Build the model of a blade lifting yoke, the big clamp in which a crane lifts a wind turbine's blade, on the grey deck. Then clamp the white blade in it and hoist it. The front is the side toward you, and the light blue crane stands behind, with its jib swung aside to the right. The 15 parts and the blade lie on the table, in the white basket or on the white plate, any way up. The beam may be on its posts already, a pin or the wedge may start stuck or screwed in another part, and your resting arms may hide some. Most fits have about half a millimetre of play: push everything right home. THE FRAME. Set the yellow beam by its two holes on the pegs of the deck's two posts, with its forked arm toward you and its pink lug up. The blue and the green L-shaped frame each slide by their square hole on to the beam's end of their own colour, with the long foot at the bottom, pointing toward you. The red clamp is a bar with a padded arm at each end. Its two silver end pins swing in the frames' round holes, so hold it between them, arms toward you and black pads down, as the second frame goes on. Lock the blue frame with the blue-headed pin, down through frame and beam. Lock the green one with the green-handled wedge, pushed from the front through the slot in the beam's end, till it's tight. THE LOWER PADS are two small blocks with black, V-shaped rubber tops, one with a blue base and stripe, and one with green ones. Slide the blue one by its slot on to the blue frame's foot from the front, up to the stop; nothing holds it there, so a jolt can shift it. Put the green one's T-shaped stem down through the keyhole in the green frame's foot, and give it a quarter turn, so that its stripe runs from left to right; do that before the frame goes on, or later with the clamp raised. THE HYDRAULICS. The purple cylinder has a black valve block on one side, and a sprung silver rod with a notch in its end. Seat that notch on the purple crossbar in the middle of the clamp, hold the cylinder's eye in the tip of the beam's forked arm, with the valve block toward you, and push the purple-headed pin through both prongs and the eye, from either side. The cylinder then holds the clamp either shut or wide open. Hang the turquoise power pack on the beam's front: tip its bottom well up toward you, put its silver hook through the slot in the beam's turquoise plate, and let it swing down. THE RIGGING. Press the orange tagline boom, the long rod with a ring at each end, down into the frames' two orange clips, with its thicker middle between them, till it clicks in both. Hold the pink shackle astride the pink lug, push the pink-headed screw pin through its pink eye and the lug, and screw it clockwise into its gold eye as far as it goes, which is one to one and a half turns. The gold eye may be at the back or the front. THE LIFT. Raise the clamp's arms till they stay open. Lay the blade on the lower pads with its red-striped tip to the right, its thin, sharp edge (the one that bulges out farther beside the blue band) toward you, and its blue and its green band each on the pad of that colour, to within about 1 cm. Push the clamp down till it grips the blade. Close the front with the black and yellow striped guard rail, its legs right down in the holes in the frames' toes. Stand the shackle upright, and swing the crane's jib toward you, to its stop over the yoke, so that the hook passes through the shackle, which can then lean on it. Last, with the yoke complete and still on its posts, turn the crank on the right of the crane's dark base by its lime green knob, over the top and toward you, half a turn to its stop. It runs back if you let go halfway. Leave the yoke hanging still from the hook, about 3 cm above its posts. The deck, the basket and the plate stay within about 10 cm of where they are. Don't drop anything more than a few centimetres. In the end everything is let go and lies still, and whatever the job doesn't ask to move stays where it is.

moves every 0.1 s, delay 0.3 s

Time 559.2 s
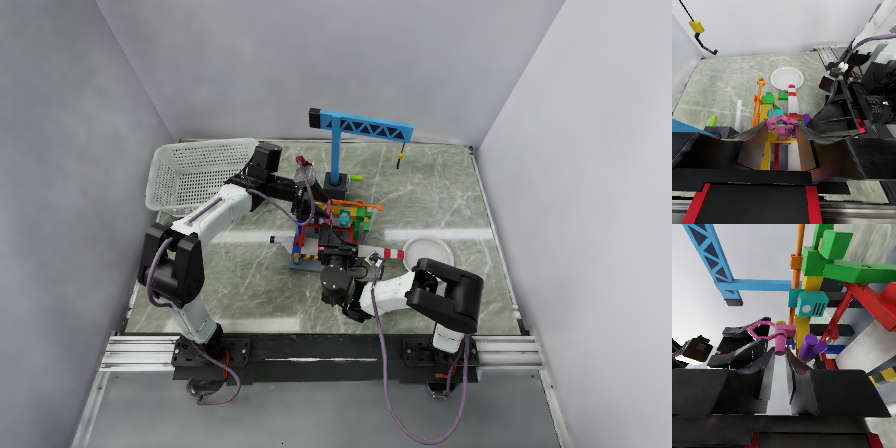C560 R501691358510501600502600499017 L504684366597521487487499401045

R502500498501501505500
R502500498501501505500
R502500498501501504500
R501500498501501503500
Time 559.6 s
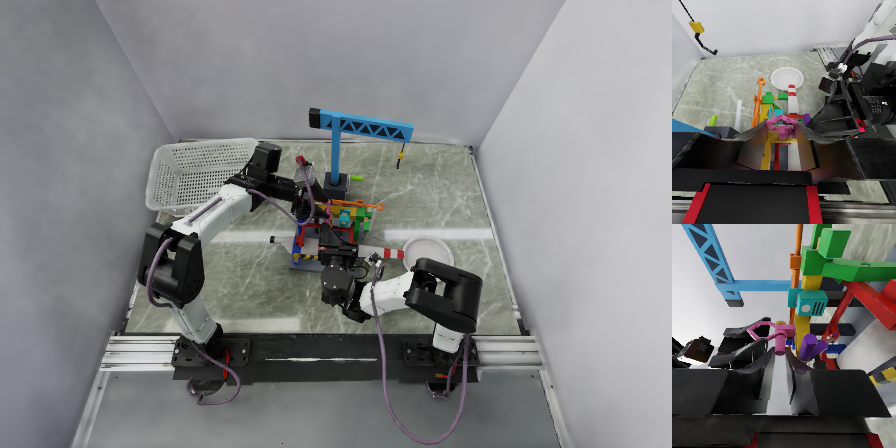C560 R501691358510500600500600500017 L504684366597521487487499401045

R502500499
R501500499
R502500499
hold
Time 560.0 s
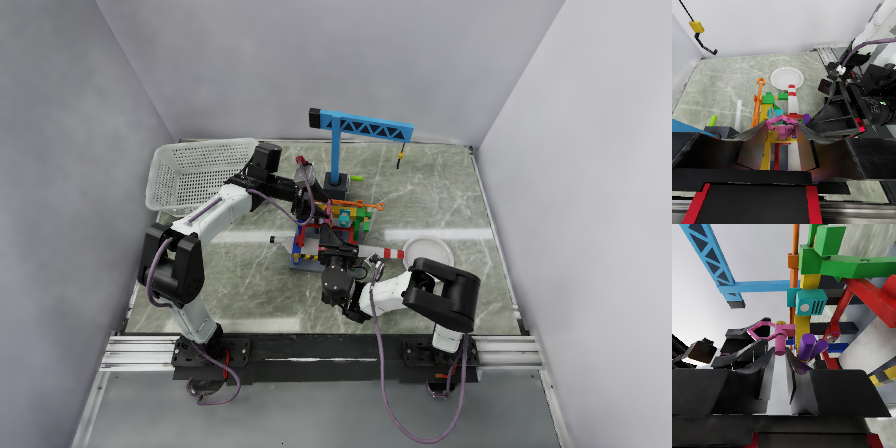C560 R501691358510500600496600500017 L504684366597521487487499401045

R501499499500501497500
R500498500500501495500
R500498500500501495514
R500497500500501496509
R500499497499501495506
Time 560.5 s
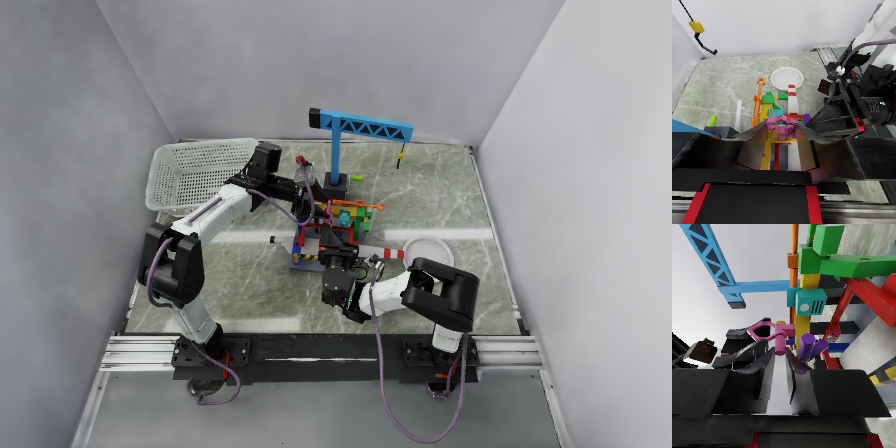C560 R501691358510500600495600501017 L505684366597521487487499401045

R501504494498501490500
R500503490498501487500
R501502487497501484500
R501501485497501483500
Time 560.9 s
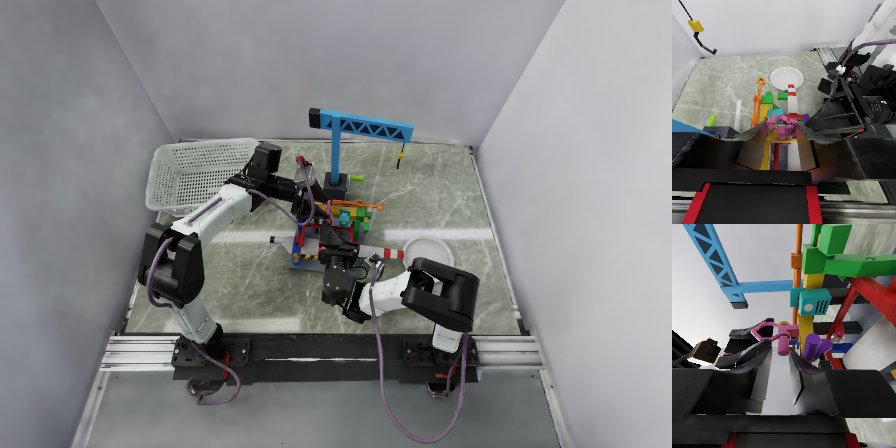C560 R501690358510499600495600502027 L504684366597521487487499401045

R501500487498501485500
R499500489497500483500
R497500491497500481500
R497500492497500479500
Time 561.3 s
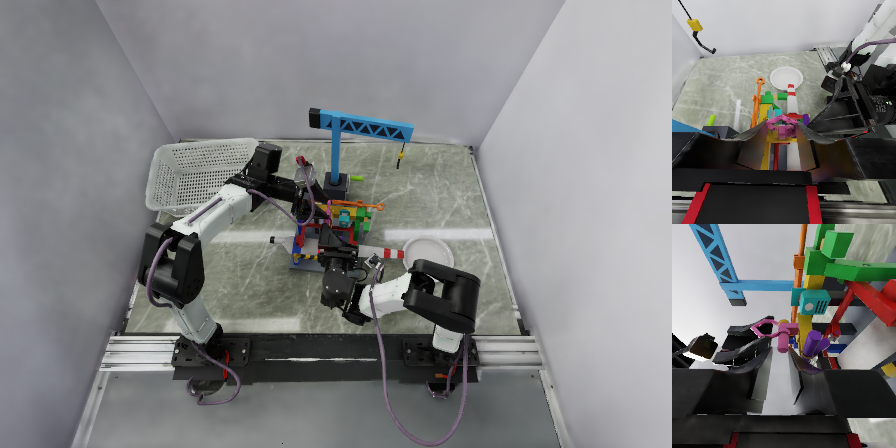C560 R501690356511499599502600501026 L505684366597522487487499401045

R497500493497500479500
R497501495497500474500
R498504497496500470500
R498505497495500461500
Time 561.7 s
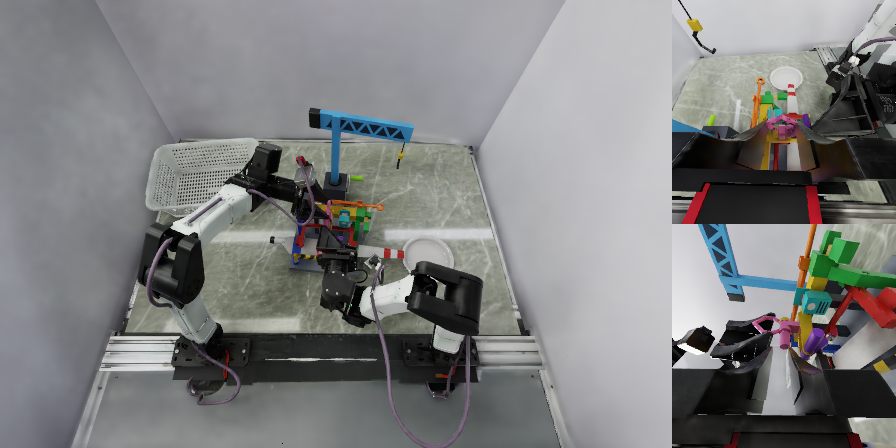C560 R501689354511499599511599500026 L505684366597522487487499401045

R498505497494501454500
R498506497493501443500
R498508497491501433500
R499510496490501423500
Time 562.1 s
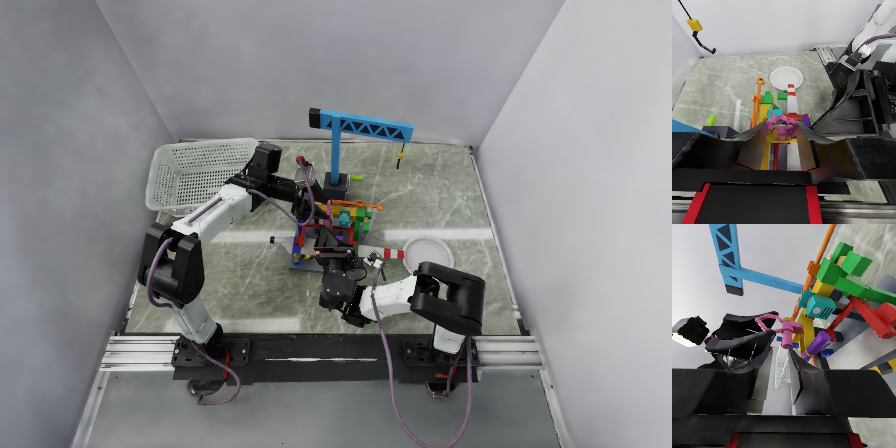C560 R501688354511498599531595499026 L504684366597522487487499401045

R500511496489501416500
R501511495488501412500
R502513495488501409500
R502517495488501410500
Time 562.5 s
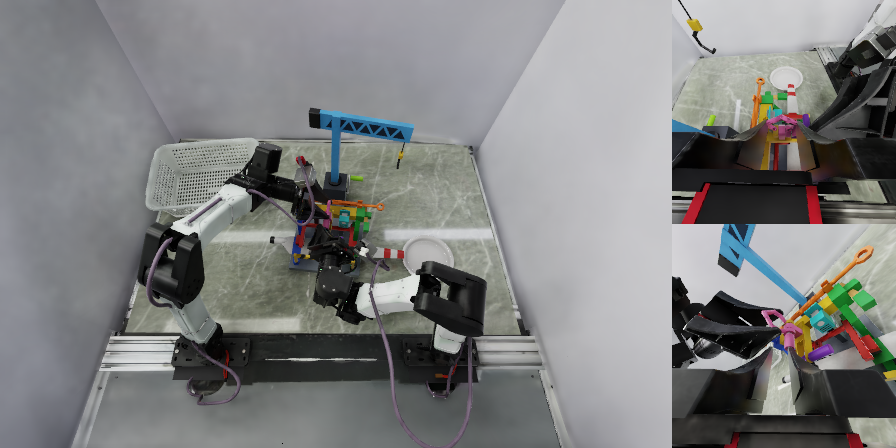C560 R500687354511497599568573494026 L505684366597522487487499401045

R503520495488501411500
R503519496489501419500
R503514496490500427500
R502510496491500439500
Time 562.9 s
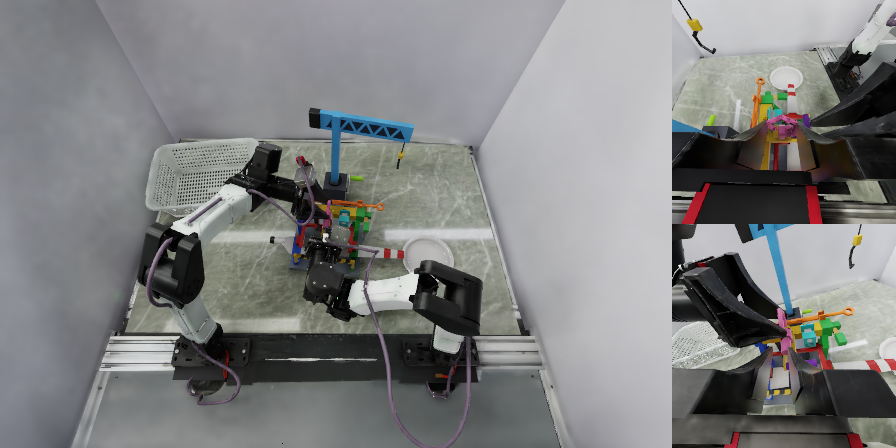C560 R499686354511497599598516489026 L505684366597522487487499401045

R501508495492500448500
R499508496493500457500
R499510496494500463500
R497510497495500467500
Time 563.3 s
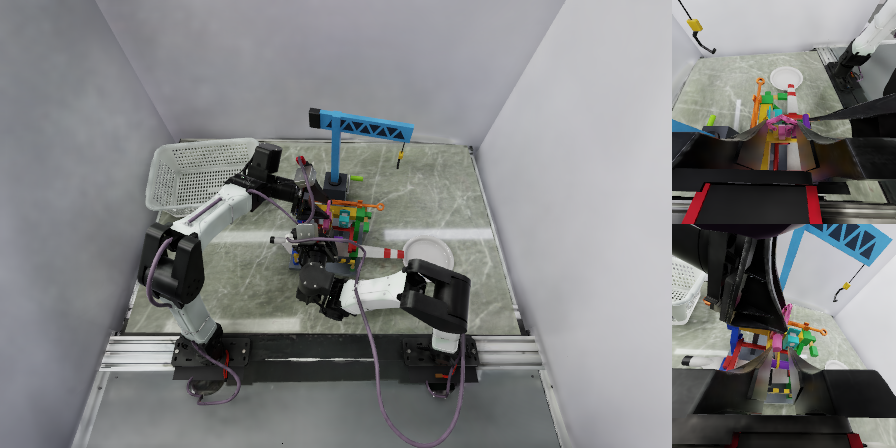C560 R500688354511498599592462489026 L505684366597522487487499401045

R496510498495500470500
R495508498496500476500
R496506498497499482500
R497506497497499485500
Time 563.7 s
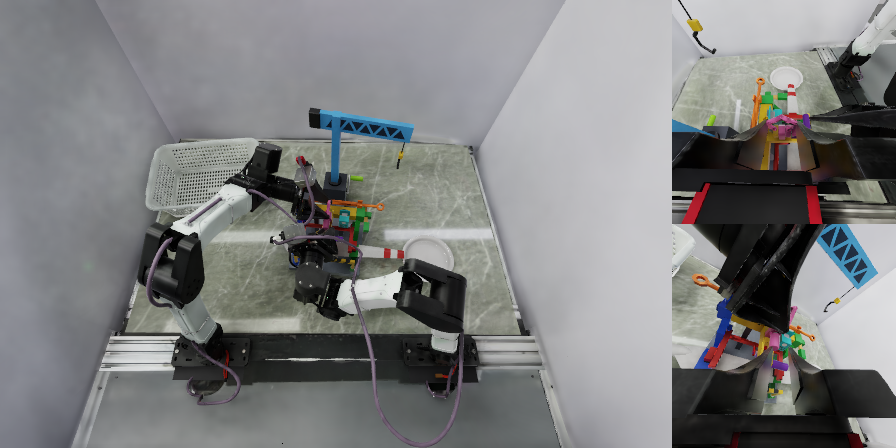C560 R501688354511499599580441490026 L505684366597522487487499401045

R497507497497499487500
R497507497497499487500
R497507497497499487500
R497507497497499488500
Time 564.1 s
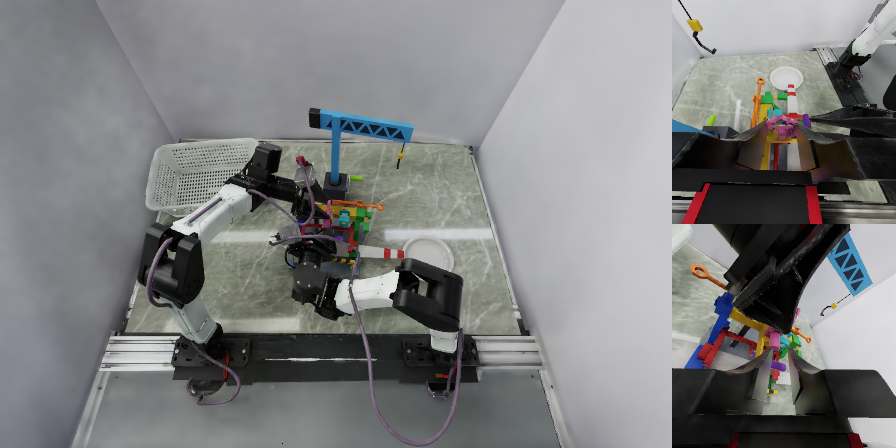C560 R500688354511499599576436491026 L505684366597522487487499401045

R497507498498500490500
R498506499498500492500
R500504500499500495500
hold
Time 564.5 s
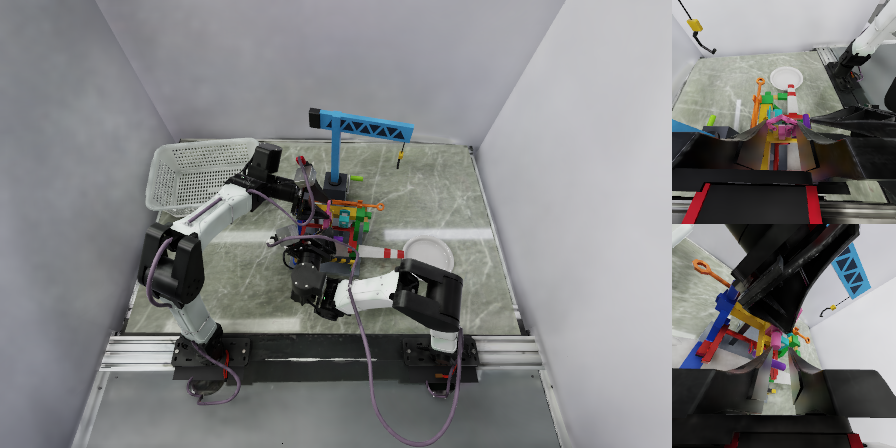C560 R500688354510499599572432492026 L505684366597522487487499401045

hold
hold
hold
hold
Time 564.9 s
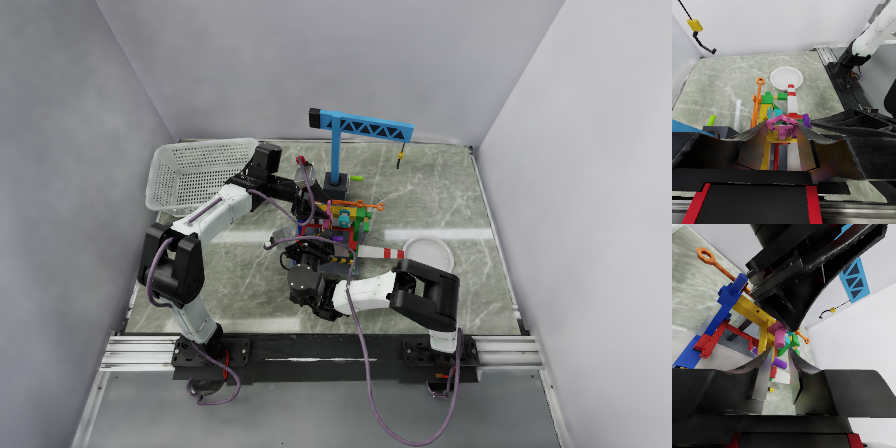C560 R499690354510500600568427493026 L505684366597521487487499401045

hold
R501499503
R501499506501500503500
R501500509501500504500
R500500509501500504500
R501500511501500504500
R501501514501501504500
R501501515501500504500
R499501512500500504500
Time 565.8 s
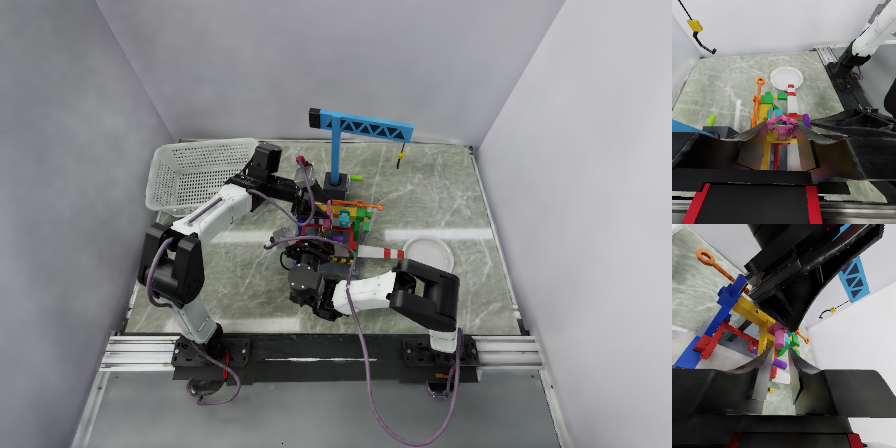C560 R499690354510500599568427493026 L505684366597521487487499401045

R498501510500500504500
R497501508500499504500
R498501506
R499502506500499502494
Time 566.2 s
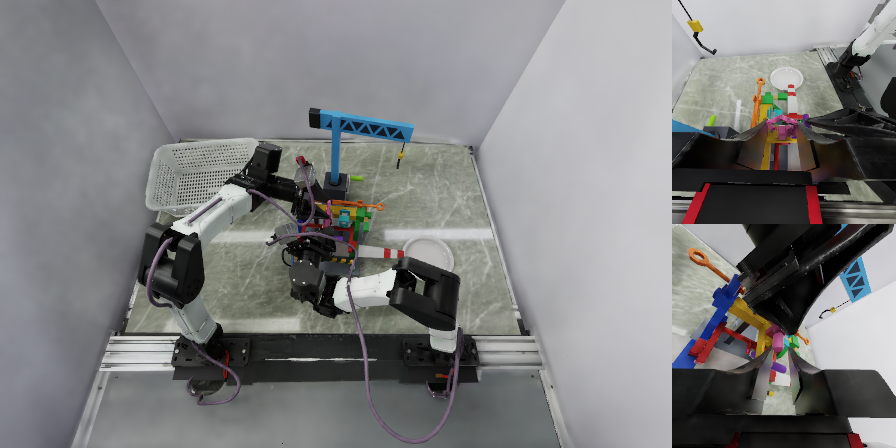C560 R500690356511500599569428492026 L505684366597521487487499401045

R499501506501499502494
R500501505501500502488
R500501504501500501489
R500501502500501501490
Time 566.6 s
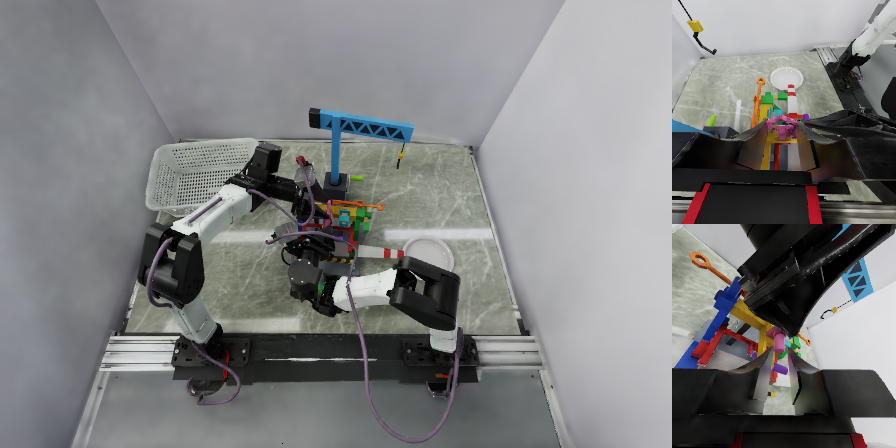C560 R500690357511500599570429493023 L505684366597521487487499401045

R501500502500501500491
R501500502500501500494
R501500502500501500494
R501500501500501500504
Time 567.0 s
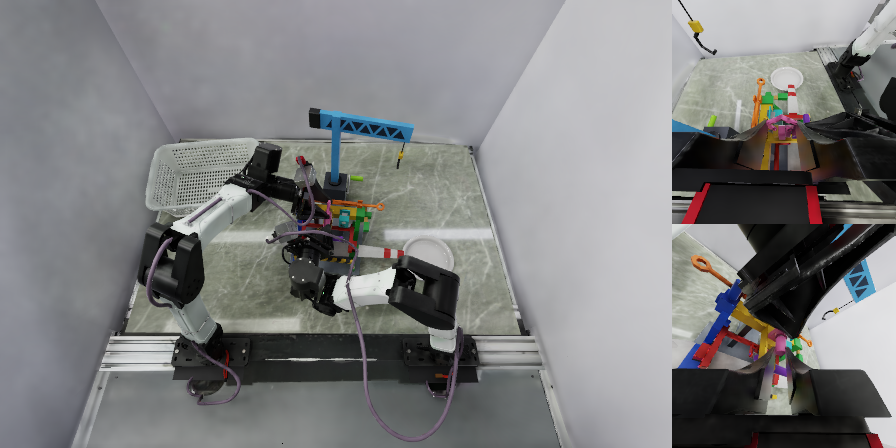C560 R499690357510500600571430493017 L505684366597521487487499401045

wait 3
R501500501500500503500
R501499501501500505500
R501498501501500513500
R501498500502500521500
R502498500503499527500
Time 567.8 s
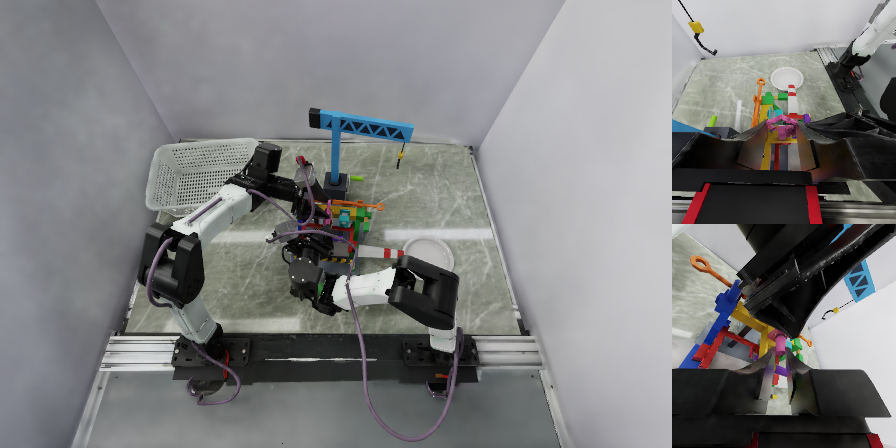C560 R499690357511500599571430492017 L505684366597521487487499401045

R502498500503498529500
R502498499503498530500
R503499499503497531500
R503499499504497531500
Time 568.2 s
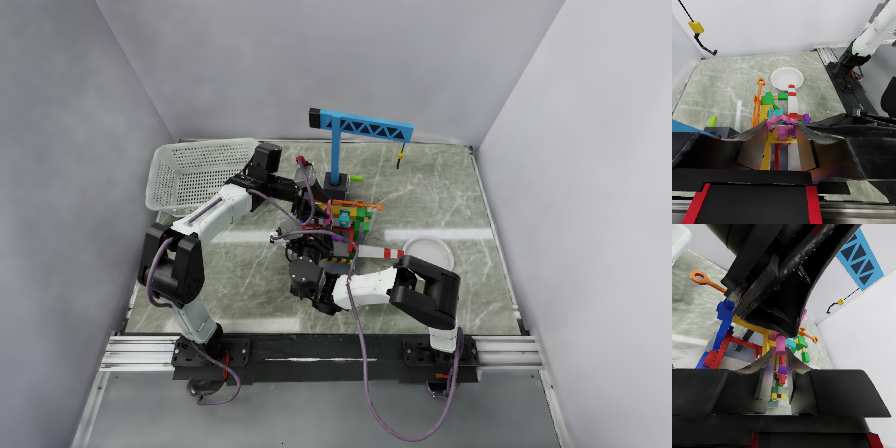C560 R499690357513500599582444489017 L505684366597521487487499401045

R503499499504496531500
R503499499504496531500
R502499499504496531500
R502499499504497531500
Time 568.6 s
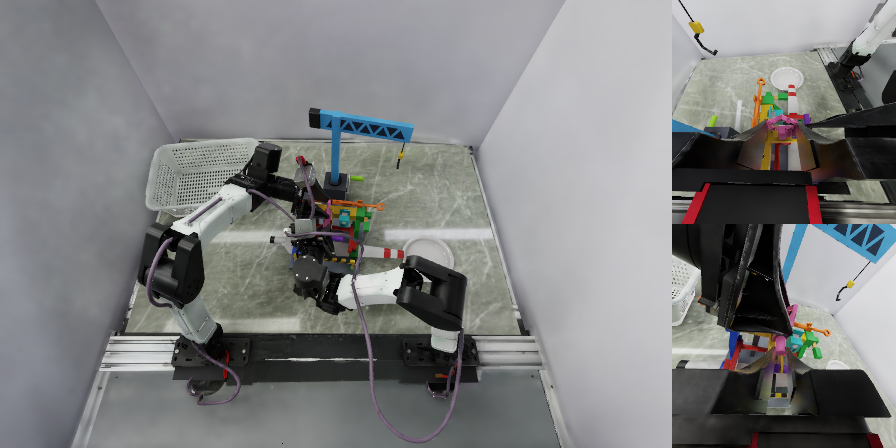C560 R500690357513500599594469487017 L505684366597521487487500401045

R502499499503497531500
R502499499504497532500
R502500499504496532500
R502500499504496532500
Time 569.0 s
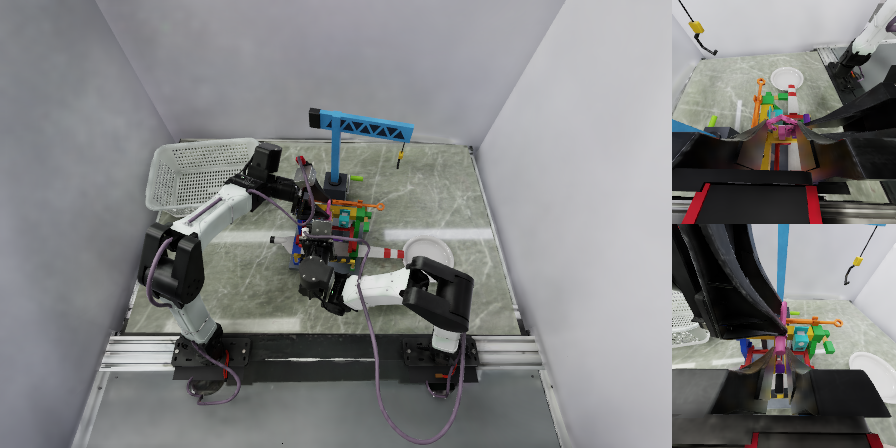C560 R500689358513499599599496487017 L505684366597521487487500401045

R502500499504496532500
R502500499503496531500
R502500499503496531500
R502500499504496531500
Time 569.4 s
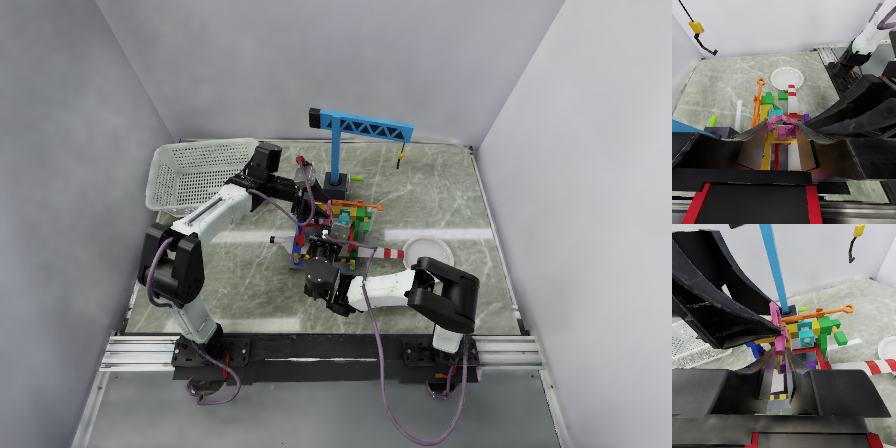C560 R501690358514499599596525487017 L505684366597521487487500401045

R502500499504496531500
R502500499504496531500
R501500499504496532500
R501500499504497532500
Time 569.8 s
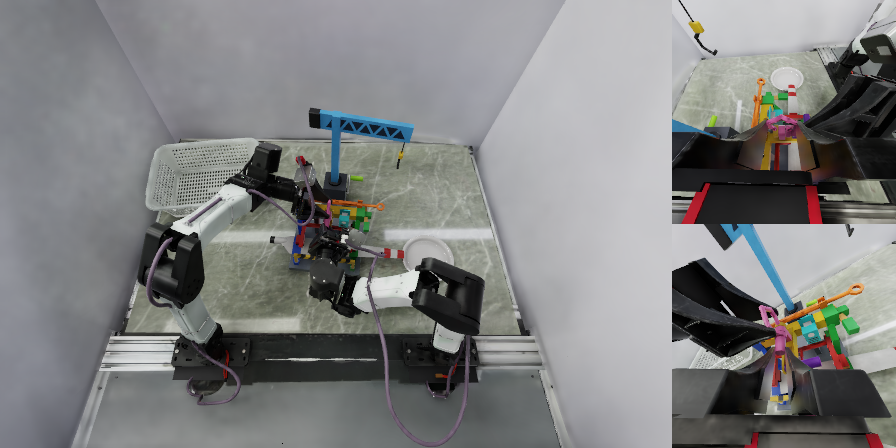C560 R501690358514499599585551489017 L505684366597521487487500401045

R500500500500500500500
R500500500500500500500
R500500500500500497500
hold
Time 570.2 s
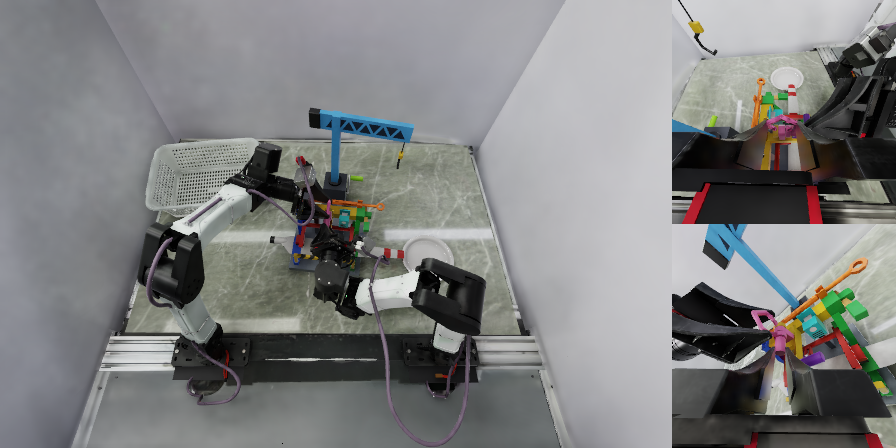C560 R502690358514499599570571491017 L505684366597521487487500401044

hold
hold
hold
R500500498500500499514
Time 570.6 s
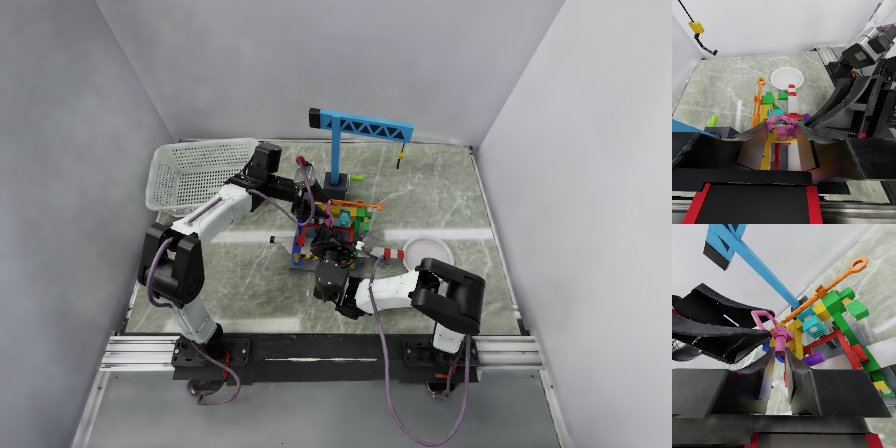C560 R502690358514499599570571491017 L505684366597521487487500401044

R500500497500500499508
R499500497500500499506
R498500495
R496500491499496498500
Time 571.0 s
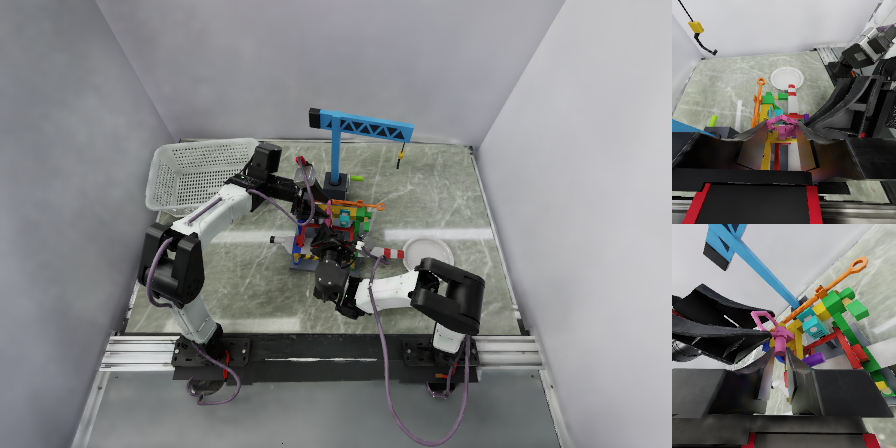C560 R502690358514499599570571491023 L505684366597521487487499401044

R495501487499493497500
R496500479498489496500
R497499470498485496500
R501493463498486495500
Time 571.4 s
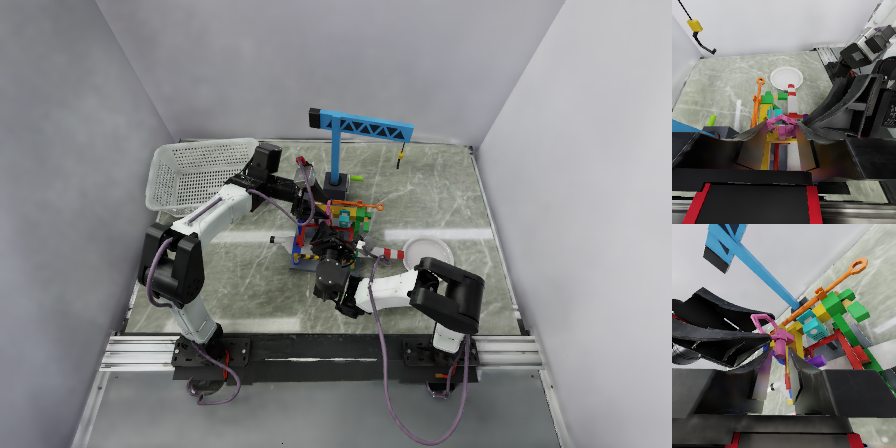C560 R502690359514499599569571491025 L504684366597521487487499401044

R500488459499488495500
R510489469499489489500
R523493479500489483500
R538497491500490477500
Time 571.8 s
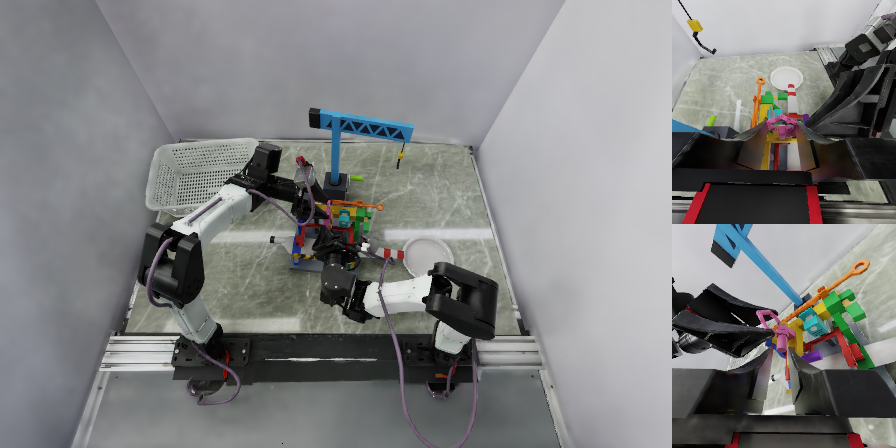C560 R502687353506499600570571496025 L504684366597521487487499401044

R542497498500489475500
R534501502500490477500
R530506505499489477500
R527510508499488476500
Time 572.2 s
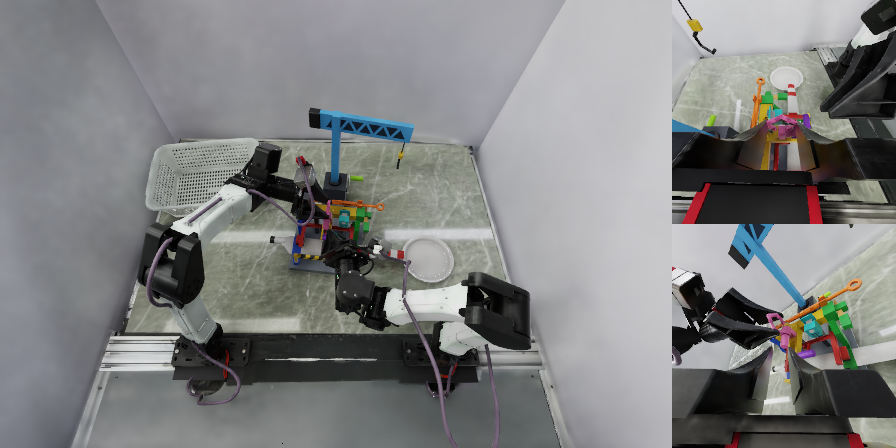C560 R509681349498498600575566503025 L504684366597521487487499401044

R529512511498488476500
R529507513499488478500
R525505514499487480500
R522507516499487480500
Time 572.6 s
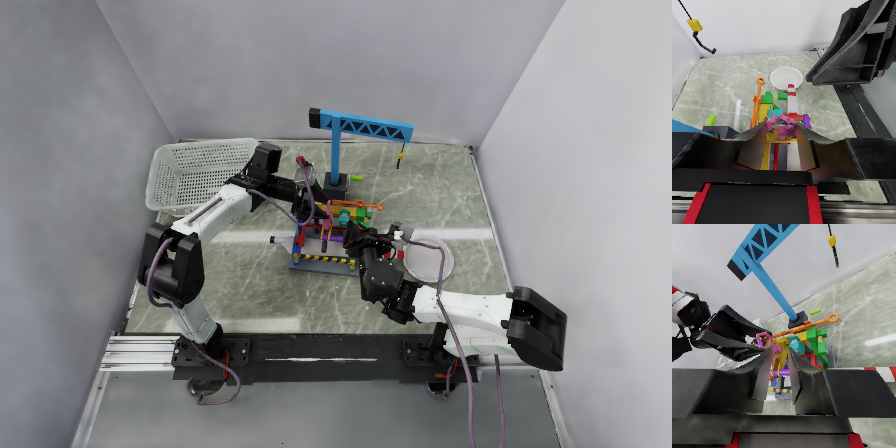C560 R521677354494497600582556507025 L504684366597521487487499401044

R519508518499487480500
R517506519500488481500
R515500520501489483500
R507496513501489487500
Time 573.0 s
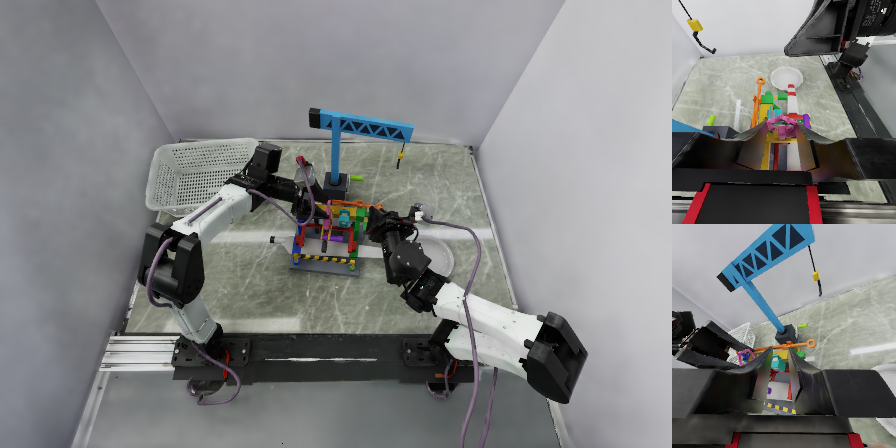C560 R534673362491496600588546510025 L504684366597521487487499401044

R505489516502490489504
R505487521503491488500
R510486528503493487500
R504490518502494489500
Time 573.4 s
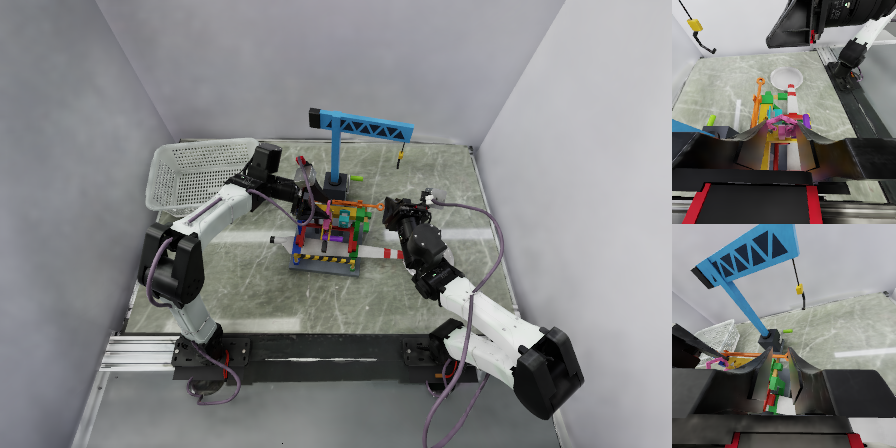C560 R544674370488499599593534512026 L504684366597521487487499401044

R501487519503493489500
R501486521503493488500
R504486525503494487500
R502487525503495487500
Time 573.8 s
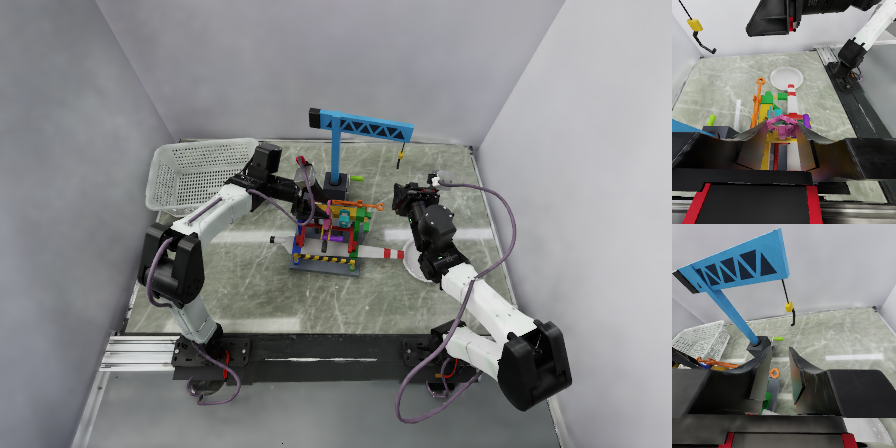C560 R550671379487500599596525513028 L504684366597521487487499401044

R496487519503494488500
R494487516503494489500
R494488511503495491500
R494490509502495491500
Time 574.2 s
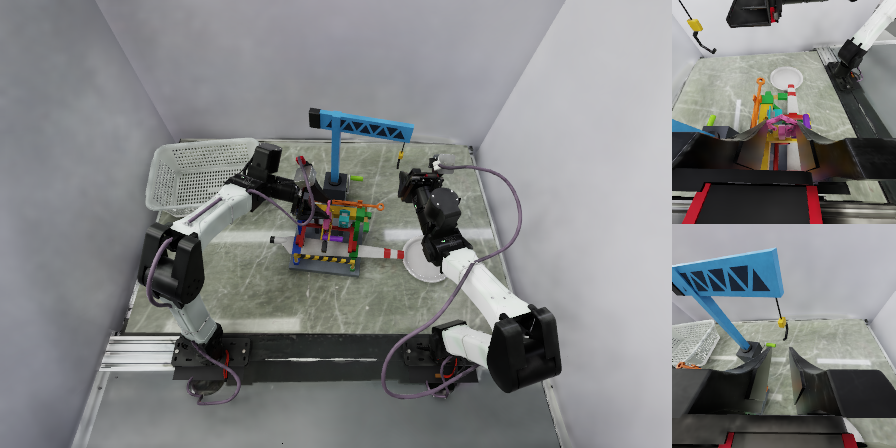C560 R553668388485500599598516515028 L504684366597521487487499401044

R493491507502496492500
R493491506502496493500
R493492505502496494500
R493493503502497495500
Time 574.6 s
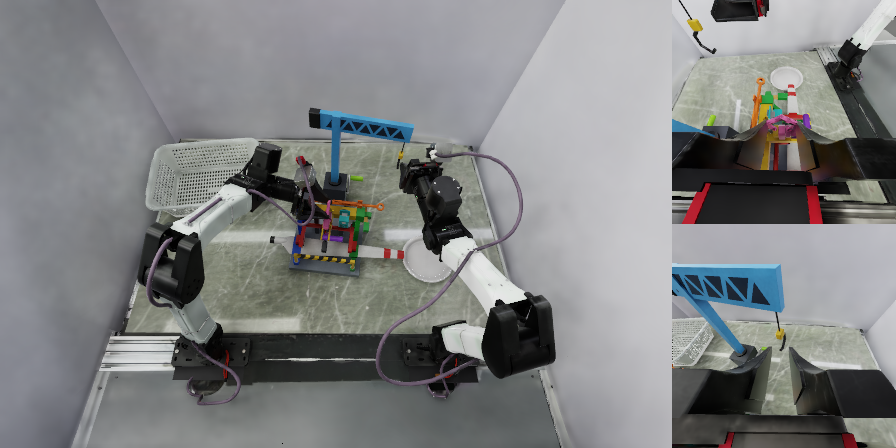C560 R554666393483500599598509517028 L504684366597521487487499401044

R493492504502497495500
R492491504502497494500
R492491502502497495500
R493493500502497496500
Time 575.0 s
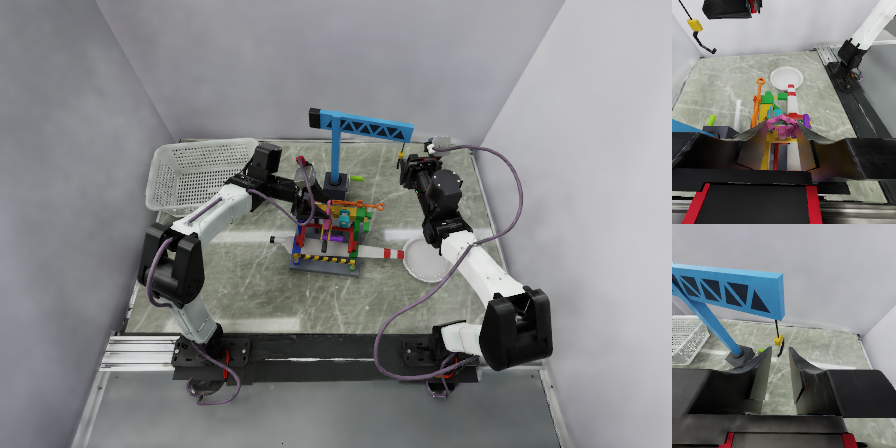C560 R554665396482501598598505518028 L504684366597521487487499401045

R494495498502497497500
R494495497502498498500
R494495497501498498500
R493495497501498498500
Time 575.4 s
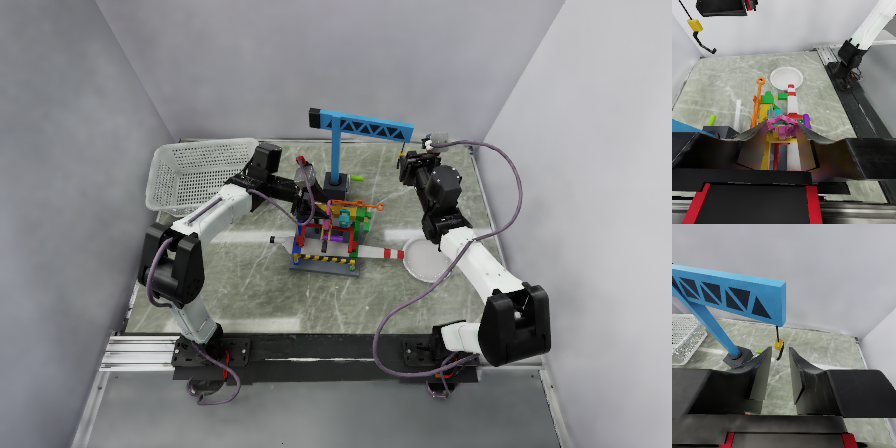C560 R553664397481501598598502519028 L504684366597521487487499401045

R493495497
R494495497
R496496498
R496496498
